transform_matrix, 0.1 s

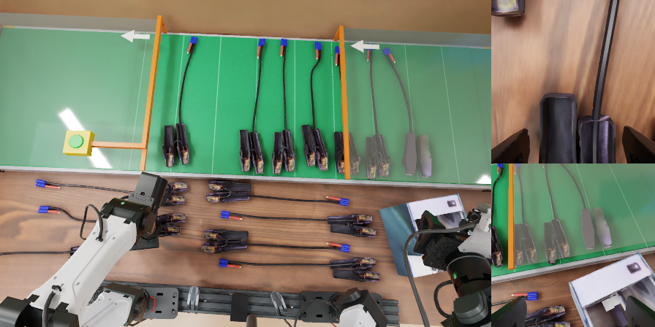R 193 -370 281, 75 -16 -64, -21 -98 0, 67. L 179 248 23, -3 21 -98, 99 13 0, 63. Camera 145 3 858, 25 -1 -97, 3 -100 2
right matrix: 0.628 -0.211 0.749 0.193 -0.133 -0.977 -0.164 -0.370 0.767 0.003 -0.642 0.281; gripper: 0.067
left matrix: -0.128 0.991 -0.027 0.179 0.969 0.131 0.210 0.248 0.212 0.000 -0.977 0.023; gripper: 0.063

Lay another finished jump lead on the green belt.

right matrix: 0.627 -0.210 0.750 0.193 -0.132 -0.978 -0.163 -0.370 0.768 0.003 -0.641 0.281
left matrix: -0.127 0.992 -0.028 0.179 0.968 0.130 0.213 0.249 0.215 0.000 -0.977 0.018; gripper: 0.064
